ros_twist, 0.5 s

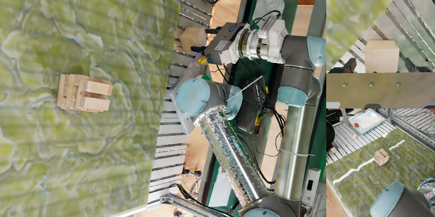R 114 -182 62, 0 0 -100, -69 -72 0, 85. Camera 1088 -54 665, -81 10 -58, -59 -18 79

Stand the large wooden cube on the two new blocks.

twist: {linear: {x: -0.001, y: 0.001, z: -0.010}, angular: {x: 0.00, y: 0.00, z: 0.00}}
gripper: {position: 0.075}
